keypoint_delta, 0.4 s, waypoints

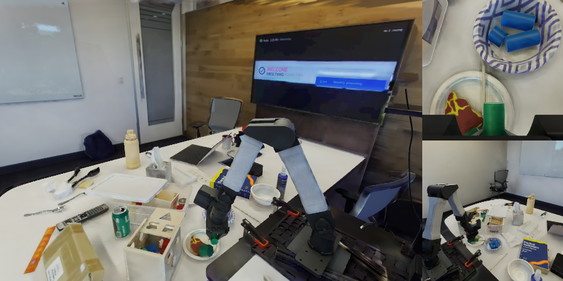R 35 616 608, -11 88 47, 99 8 7, 27. Camera 678, 1 34 94, 100 -4 0

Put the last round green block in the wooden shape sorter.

R487422503472491491456494507
